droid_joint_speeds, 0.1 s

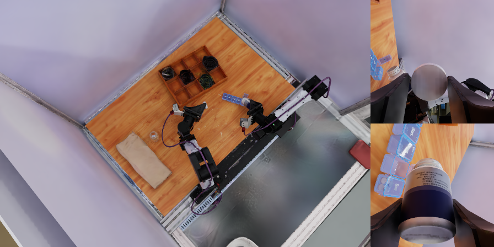R joints 86 72 28 -46 65 8, 159 -195 92, 90 -6 -43, 42 -18 89, 49. L joints -19 102 38 63 48 -90, 325 33 182, 39 -92 -1, 2 0 100, 38. Camera 90 399 1467, 17 -17 -97, -68 -73 1

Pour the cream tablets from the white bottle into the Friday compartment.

[-0.38, -0.28, 0.05, 0.02, -0.48, -0.57, 0.60, 0.00, 0.00, 0.00, 0.00, 0.00, 0.00, 0.71]
